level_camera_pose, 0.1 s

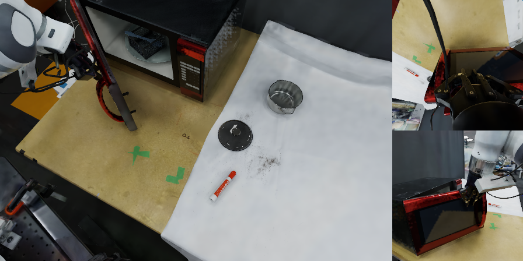R -297 610 498, 34 92 18, -41 -3 91, 26. Camera 830, 0 89 45, 100 0 0
R426652374534592518459497591026

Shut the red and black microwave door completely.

R446652381531590531430500571026
